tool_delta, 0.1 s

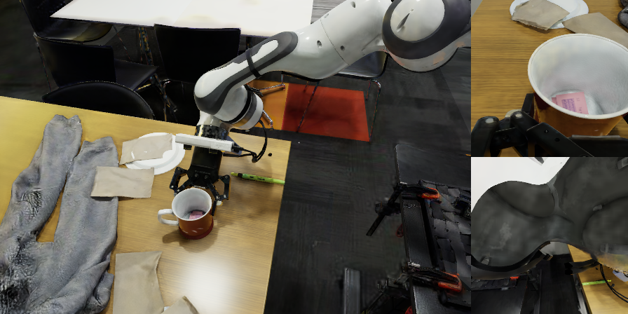R -101 636 423, -19 50 -85, -97 1 22, 88. Camera 683, 0 72 69, 100 0 0

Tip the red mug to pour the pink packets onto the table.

R501499500500500500500
